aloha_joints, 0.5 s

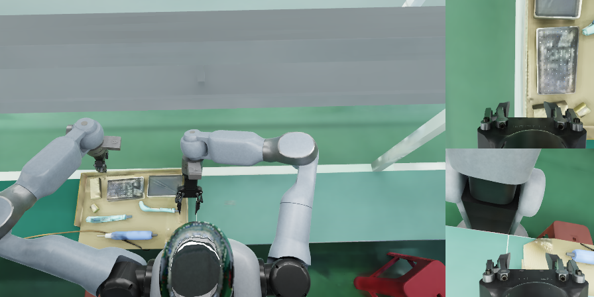R joints -146 -78 102 90 38 33 -74, 230 90 129, -65 14 -75, -5 97 22, 58. L joints 104 29 -60 -99 -17 28 71, 426 430 136, -1 17 -99, -100 -3 0, 57. Camera 19 -48 1285, 38 0 -92, -1 -100 -1
[1.813, 0.501, -1.039, -1.726, -0.304, 0.485, 1.242, 0.56, -2.550, -1.359, 1.776, 1.568, 0.664, 0.570, -1.299, 0.56]

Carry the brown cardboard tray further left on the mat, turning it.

[1.772, 0.529, -0.983, -1.726, -0.346, 0.471, 1.217, 0.56, -2.542, -1.356, 1.781, 1.575, 0.669, 0.566, -1.303, 0.56]
